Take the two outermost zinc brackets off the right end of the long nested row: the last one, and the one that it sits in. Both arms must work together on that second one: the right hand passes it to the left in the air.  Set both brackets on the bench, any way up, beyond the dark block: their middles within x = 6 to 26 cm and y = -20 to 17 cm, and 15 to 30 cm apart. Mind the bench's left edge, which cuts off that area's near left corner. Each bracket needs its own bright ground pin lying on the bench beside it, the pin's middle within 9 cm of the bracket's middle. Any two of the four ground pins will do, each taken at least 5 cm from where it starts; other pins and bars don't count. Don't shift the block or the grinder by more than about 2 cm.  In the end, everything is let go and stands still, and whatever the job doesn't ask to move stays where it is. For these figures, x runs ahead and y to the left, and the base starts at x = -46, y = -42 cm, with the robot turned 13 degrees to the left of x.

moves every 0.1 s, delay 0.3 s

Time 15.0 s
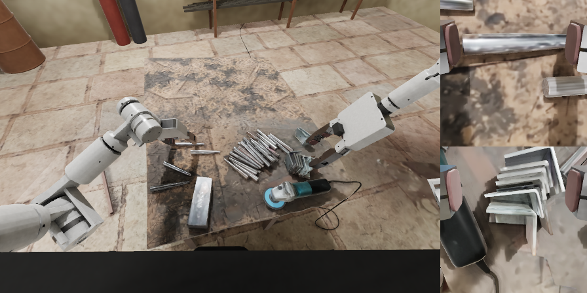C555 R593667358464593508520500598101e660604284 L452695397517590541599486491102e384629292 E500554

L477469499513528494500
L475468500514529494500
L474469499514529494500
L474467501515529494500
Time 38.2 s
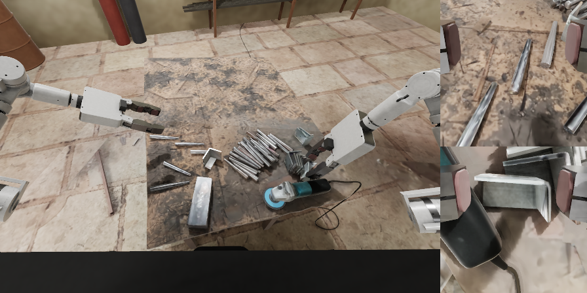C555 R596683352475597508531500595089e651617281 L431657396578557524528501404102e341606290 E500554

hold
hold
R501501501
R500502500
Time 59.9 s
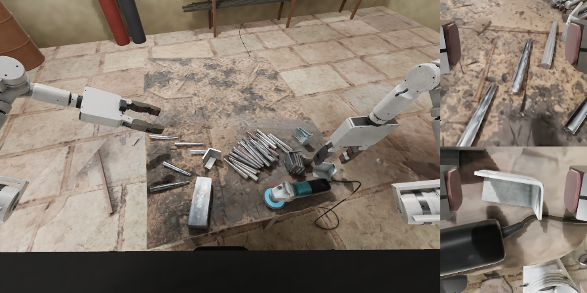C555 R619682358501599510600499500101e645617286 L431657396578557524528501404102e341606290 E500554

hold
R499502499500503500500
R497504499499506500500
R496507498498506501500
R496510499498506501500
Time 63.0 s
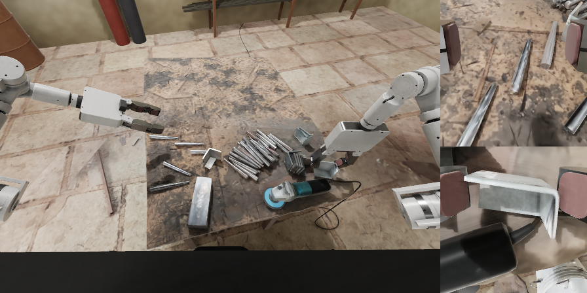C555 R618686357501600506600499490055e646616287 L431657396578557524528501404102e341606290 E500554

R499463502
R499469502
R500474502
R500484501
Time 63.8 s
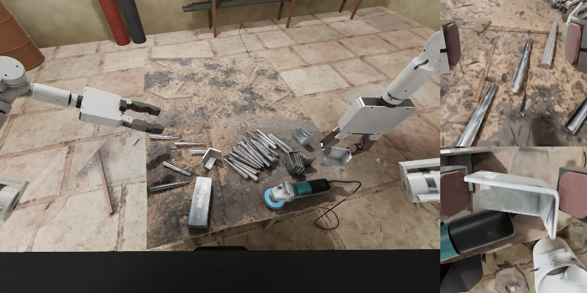C555 R618663357502600507599499490055e646605296 L431657396578557524528501404102e341606290 E500554

hold
R495499500501497501490 L504500499
R491498500502494501490 L508499498
R483496501505487502490 L516498495500501500500
R475494501508481503490 L524497493
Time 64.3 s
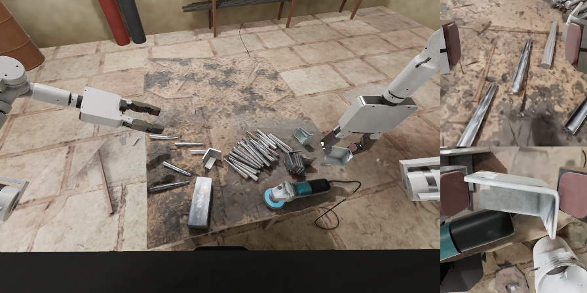C555 R617663357501600508600500491055e646605296 L431656396578557524529501404102e341606290 E500554

R467493501509476504490 L534497490500501500500
R464492502510473505490 L541496487499502501500
R464492502511474505490 L546495485
R464492501511473505490 L549494485
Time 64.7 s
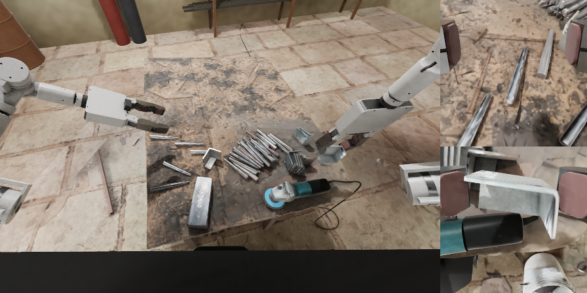C555 R606660358493598517598504519055e647608293 L440655394578557524528501404102e343609290 E500554

R464492500510473505490 L548494483501502499500
R464492501510474505490 L547496483501503498500
R463494502510477507490 L544497483500504496500
R461496501510478510490 L542498483500505495500
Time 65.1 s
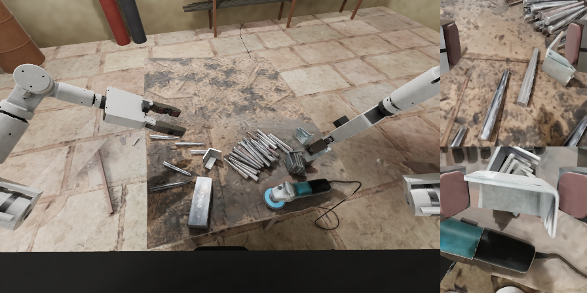C555 R592657359478594526584504554055e649612288 L458653389578558522527501404102e348613291 E500554

R459498501510480514490 L539500482500506493500
R459501501508483517490 L536500481500507491500
R457503501507485520490 L534502481500507489500
R455504501507487522490 L533503481501508488500
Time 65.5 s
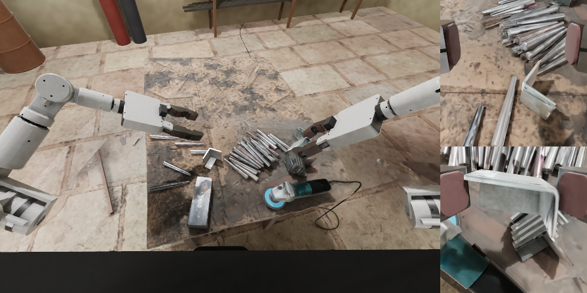C555 R573654361453583529555502584055e649620279 L478652381584552516519500402102e356619291 E500554

R455505501507487523490 L531504481501508488500
R455506501506487523490 L530502482500508488500
R454504501506487523490 L527502483500508489500
R454503502506487522490 L524502486500507490500
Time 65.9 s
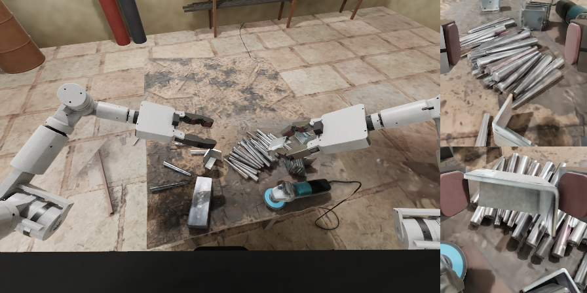C555 R553655362424561524533504594055e642631270 L493653372593536506506500400102e365624290 E500554

R462504502504489518490 L520500489500505492500
R469503502503491515490 L516500492500503494500
R479499502503494510490 L510500495500502496500
R488500501501497506490 L506500496500502498500
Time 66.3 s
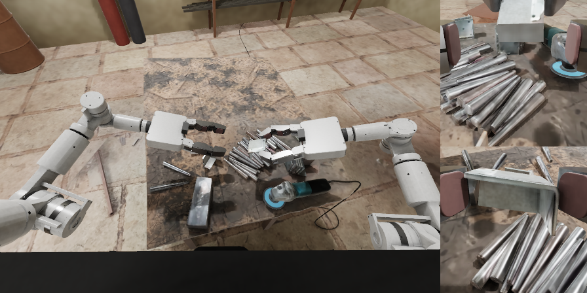C555 R537658362407535512514503599055e632637270 L502655366597524496496499400102e374627292 E500554

R494499501501499503490 L503499498
hold
hold
hold
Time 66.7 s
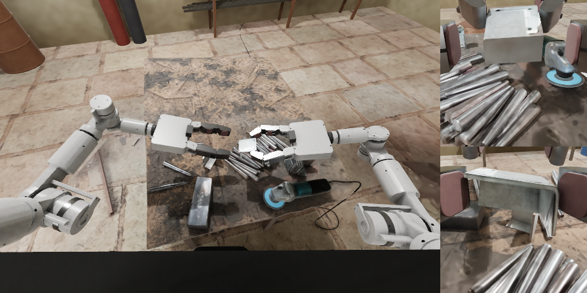C555 R529658362403522506506500600055e625636276 L506655363598519493493500400102e379627293 E500554

hold
L506502501497500500500
L512504501495501500500
L520505500494502500500
L526507501492502500500
L526505500495501500500
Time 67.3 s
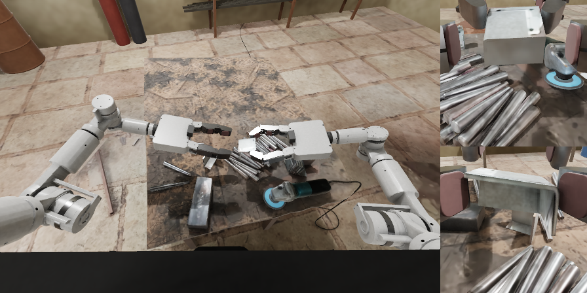C555 R529658362403522506506500600055e625636276 L508656364598518492493496400102e382625295 E500554

L523502499
L520502497
L518503498
L511501498499500500477
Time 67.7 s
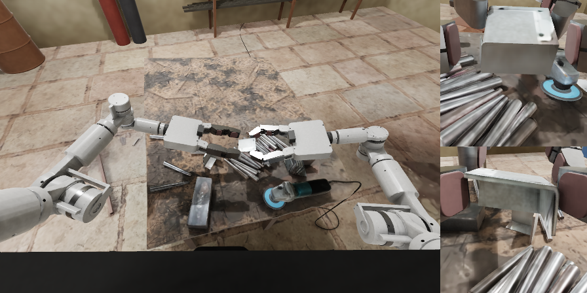C555 R529658362403522506506500600055e625636276 L518658364598517489491489401102e389622300 E500554

L505500499499500500477
L502500500500500500483
L501500500500500500481
L501501500500500500475
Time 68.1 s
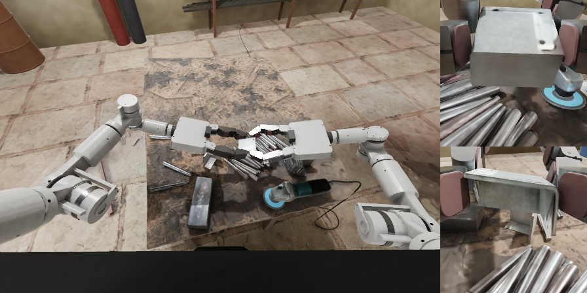C555 R529658363403522506507500600055e625636276 L523659363598518489491489401081e392622300 E500554

L500500500500500500484
L501499500500500500464
L501500500499500500464
L500500500499500500464
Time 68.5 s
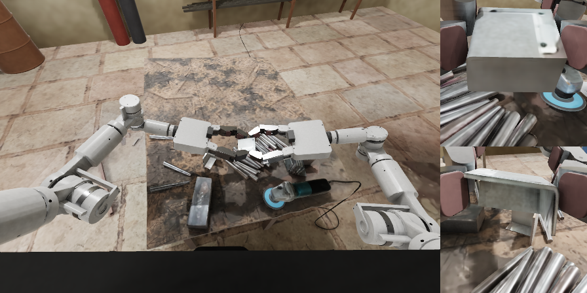C555 R528658363403521506506501600055e625636276 L525659362598517488490489401063e393622300 E500554

hold
hold
hold
R501499500
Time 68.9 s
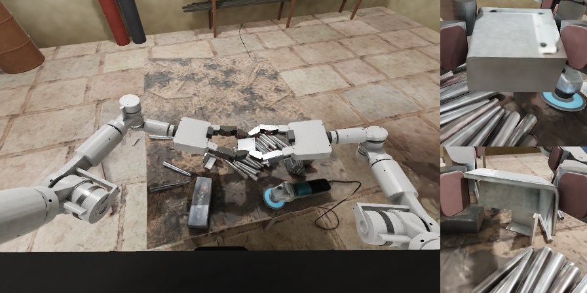C555 R528657363402521506506501600055e625636276 L525659362598517488490489401063e393622300 E500554

R503499499
R504499499500500500516
R504499500500500500515
R505499500500500500539
R505498500499500500526
R511497500499500500522
R517496500499500500514
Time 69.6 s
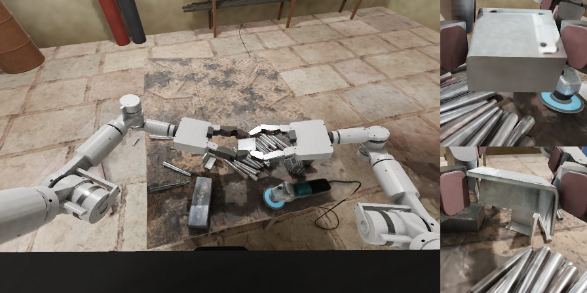C555 R530657362402521506506499600080e626636276 L525659362598518488490487401063e394622300 E500554

R520496500
R522496500
R513497500
R504498501
